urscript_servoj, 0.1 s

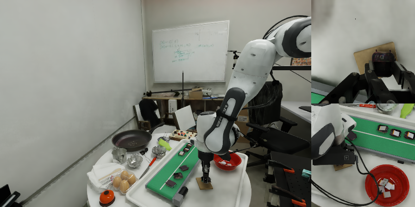R joints 22 36 -11 -131 26 164 -28, 495 65 45, -2 1 -100, -29 96 2, 35. Camera 331 745 604, 53 -81 -24, -84 -54 -4
servoj([0.3891, 0.6252, -0.1929, -2.2837, 0.4602, 2.8659, -0.4894])
rq_move(152)

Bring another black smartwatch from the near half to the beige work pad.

servoj([0.3887, 0.6705, -0.1894, -2.2566, 0.4630, 2.9056, -0.4880])
rq_move(255)
